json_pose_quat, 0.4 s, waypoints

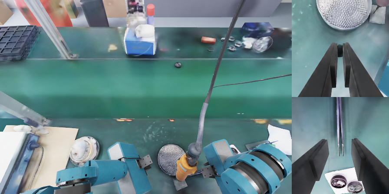R 359 -254 38, 1 -1 -100, 97 25 0, 31. L 365 -20 65, 11 -41 -90, -90 -44 9, 7. Camera 324 -31 617, 51 2 -86, 1 -100 -2
{"right": {"position": [0.359, -0.254, 0.038], "rotation": [0.004, 0.613, 0.790, -0.001], "gripper": 0.031}, "left": {"position": [0.365, -0.020, 0.065], "rotation": [0.151, 0.832, -0.509, 0.160], "gripper": 0.007}}

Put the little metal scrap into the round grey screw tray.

{"right": {"position": [0.358, -0.253, 0.037], "rotation": [0.004, 0.612, 0.791, 0.000]}, "left": {"position": [0.402, -0.054, 0.061], "rotation": [0.207, 0.709, -0.637, 0.221], "gripper": 0.004}}
